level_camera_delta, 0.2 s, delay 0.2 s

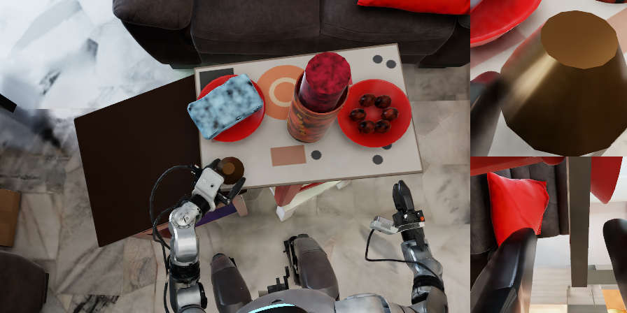R 333 1039 160, -17 1 98, 0 -100 1, 38. L -75 973 188, 55 43 72, 80 -2 -60, 65. Camera 1852, -6 97 22, 100 6 0

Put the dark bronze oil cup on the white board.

R500500500500500500499 L541512519499500502480
